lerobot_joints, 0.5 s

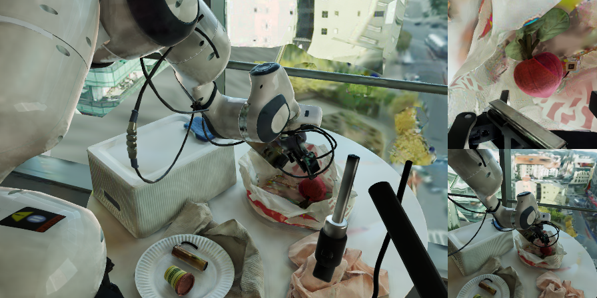R joints 22 55 -27 -95 14 165 29, 752 -69 133, 34 -24 -91, 56 83 0, 87. Camera -61 -297 714, 73 43 -53, 51 -86 0
{"j1.pos": 21.5, "j2.pos": 54.7, "j3.pos": -27.2, "j4.pos": -95.3, "j5.pos": 14.1, "j6.pos": 165.4, "j7.pos": 29.5, "grip.pos": 100}

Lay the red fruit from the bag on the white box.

{"j1.pos": 20.0, "j2.pos": 56.7, "j3.pos": -26.1, "j4.pos": -91.9, "j5.pos": 12.6, "j6.pos": 163.1, "j7.pos": 29.4, "grip.pos": 100}
